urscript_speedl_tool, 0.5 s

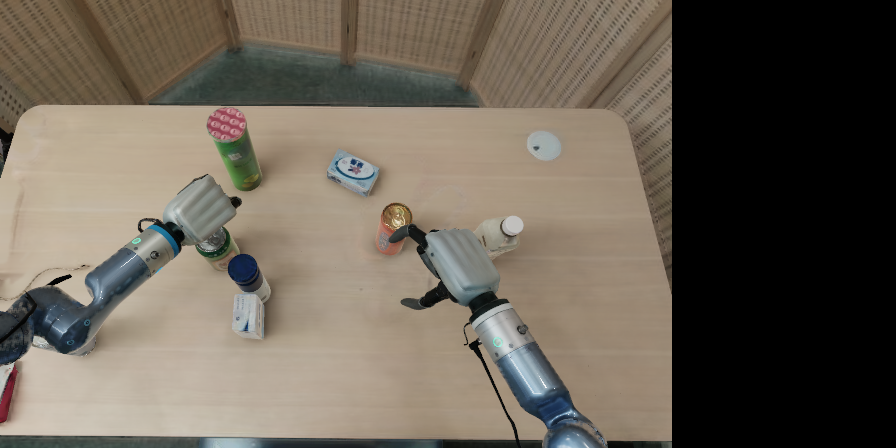R 98 680 194, -81 59 -1, -18 -23 96, 85, tips -21 77 131, -34 149 139, -38 86 86, -50 82 73, -63 83 57. L -234 770 316, -19 96 18, 70 0 71, 93, tips -1 70 137, 7 155 140, 18 81 83, 34 79 73, 50 86 61. Camera 910, 0 93 37, 100 0 0

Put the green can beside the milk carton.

speedl(in_tool([0.000, 0.000, 0.000, 0.00, 0.00, 0.00]), a=5) # right
rq_move(34) # right
set_thumb([0.000, 0.000, 0.000]) # right
set_index([0.000, 0.000, 0.000]) # right
set_middle([0.000, 0.000, 0.000]) # right
set_ring([0.000, 0.000, 0.000]) # right
set_little([0.000, 0.000, 0.000]) # right
speedl(in_tool([-0.062, -0.023, -0.016, -0.01, 0.00, 0.01]), a=5) # left
rq_move(47) # left
set_thumb([0.000, 0.005, -0.002]) # left
set_index([0.001, -0.005, 0.001]) # left
set_middle([0.000, 0.000, 0.000]) # left
set_ring([0.000, 0.000, 0.000]) # left
set_little([0.000, 0.000, 0.000]) # left
